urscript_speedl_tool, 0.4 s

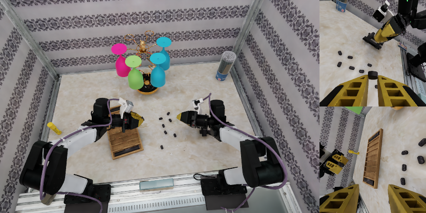R 94 794 428, -89 32 31, 40 88 24, 37. L -91 763 403, 94 29 19, 31 -45 -84, 10. Camera 933, 0 85 53, 100 0 0

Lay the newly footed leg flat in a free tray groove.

speedl(in_tool([0.045, 0.129, -0.126, -0.88, -0.47, -1.36]), a=5) # right
rq_move(151) # right
speedl(in_tool([-0.029, -0.015, -0.088, -0.23, 0.32, -1.59]), a=5) # left
rq_move(246) # left
